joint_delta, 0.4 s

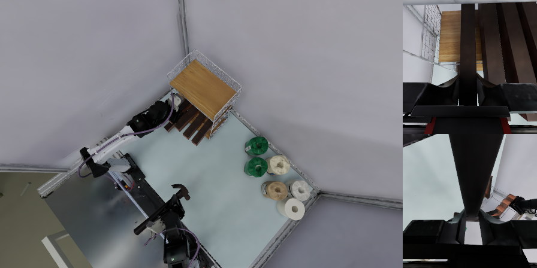R joints 64 66 68 -52 -13 -104, 138 -13 244, 9 66 -74, 9 74 67, 29. L joints -1 84 81 -29 -7 -3, 427 320 269, 85 10 -52, 11 -99 -1, 33. Camera 295 -15 1124, 16 19 -97, 77 -64 0

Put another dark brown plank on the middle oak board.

R500500500500500500471 L500495500493498500467
